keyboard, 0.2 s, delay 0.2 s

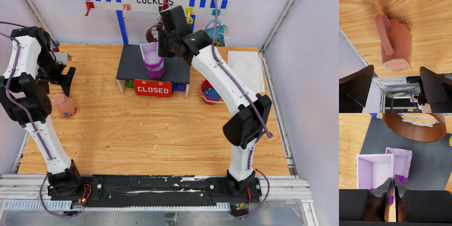R -23 576 558, -35 60 72, 94 23 26, 6. L -453 730 471, -1 100 -8, 99 -1 -14, 84. Camera 855, 1 89 46, 100 -2 0

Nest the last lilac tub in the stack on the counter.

R> a2 f7 w4 i1 q1 x6
